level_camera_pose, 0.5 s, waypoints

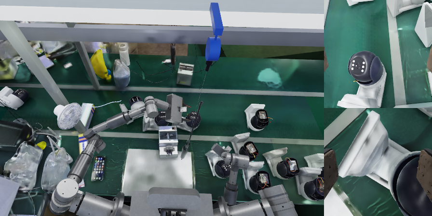R 375 1165 439, 21 88 42, 73 15 -67, 64. L 162 1004 621, 75 65 15, -7 29 -95, 78. Camera 1376, 0 83 55, 100 -1 0
R594791360521588542573515433064 L540751405575565515493529405078

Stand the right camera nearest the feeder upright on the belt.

R593790366533589531536519408064 L540752405574565515493529404078
